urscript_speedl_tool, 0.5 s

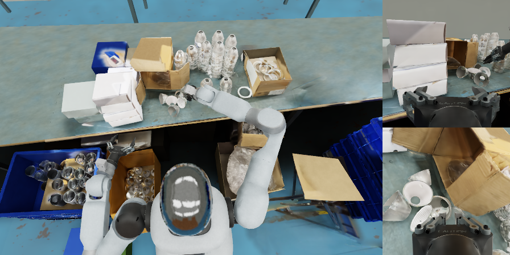R -62 1080 769, -40 70 59, 40 -44 80, 20. L -367 1018 447, 21 27 94, 98 -2 -21, 101. Camera 1166, -2 90 44, 100 2 0

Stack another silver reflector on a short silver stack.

speedl(in_tool([0.000, 0.000, 0.074, 0.00, 0.01, -0.01]), a=5) # right
rq_move(210) # right
speedl(in_tool([0.000, 0.000, 0.000, 0.00, 0.00, 0.00]), a=5) # left
rq_move(0) # left
